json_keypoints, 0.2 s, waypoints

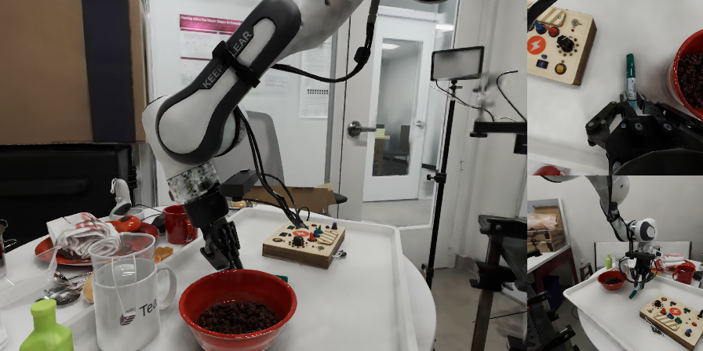R 612 -3 19, -41 -11 -91, -24 97 -1, 22. Camera 348 474 310, 40 -90 -18, -91 -41 2
{"arm": {"points": [661.3, 9.4, 128.1, 617.3, -24.0, 19.5, 607.1, 17.0, 19.2]}}

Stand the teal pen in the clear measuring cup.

{"arm": {"points": [651.9, 9.6, 167.9, 611.5, -11.1, 56.4, 606.6, 8.3, 56.4]}}
